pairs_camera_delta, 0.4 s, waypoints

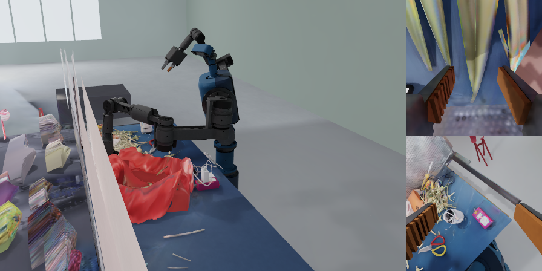R -237 -426 2517, -63 73 26, 42 5 91, 68. L -459 143 1853, -12 94 31, 26 33 -91, 37. Base. Head 30 58. Camera 822, 0 -94 -34

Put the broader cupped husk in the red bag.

R: position x=+0 y=+0 z=+0 rotation rx=+0.1 ry=+0.0 rz=+0.0 | L: position x=+0 y=+34 z=+11 rotation rx=-0.1 ry=+0.0 rz=+0.3 grip=-1
